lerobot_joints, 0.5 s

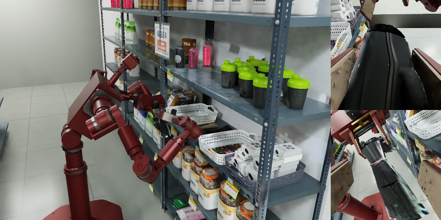R joints -25 33 94 -111 133 87 -22, 523 -283 224, -2 95 -31, 90 -12 -41, 60. L joints -27 103 -18 -100 -47 55 -32, 502 -175 211, 17 -89 -42, -98 -17 -3, 47. Base. Head -10 51. Camera 119 -1707 814, 25 91 -34, 96 -27 0
{"right_j1.pos": -24.6, "right_j2.pos": 32.5, "right_j3.pos": 93.7, "right_j4.pos": -111.2, "right_j5.pos": 133.0, "right_j6.pos": 87.0, "right_j7.pos": -22.2, "right_grip.pos": 81, "left_j1.pos": -27.0, "left_j2.pos": 103.0, "left_j3.pos": -18.1, "left_j4.pos": -99.7, "left_j5.pos": -46.9, "left_j6.pos": 55.3, "left_j7.pos": -31.6, "left_grip.pos": 64, "forward.pos": 0.0, "left.pos": 0.0, "turn_left.pos": 0.0, "pan.pos": -10.1, "tilt.pos": 51.0}

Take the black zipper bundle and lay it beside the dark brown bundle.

{"right_j1.pos": -20.1, "right_j2.pos": 53.1, "right_j3.pos": 106.5, "right_j4.pos": -110.7, "right_j5.pos": 123.8, "right_j6.pos": 107.4, "right_j7.pos": -32.6, "right_grip.pos": 81, "left_j1.pos": -27.0, "left_j2.pos": 103.0, "left_j3.pos": -18.1, "left_j4.pos": -99.7, "left_j5.pos": -46.9, "left_j6.pos": 55.3, "left_j7.pos": -31.6, "left_grip.pos": 5, "forward.pos": 0.2, "left.pos": 0.2, "turn_left.pos": 0.0, "pan.pos": -10.2, "tilt.pos": 51.1}
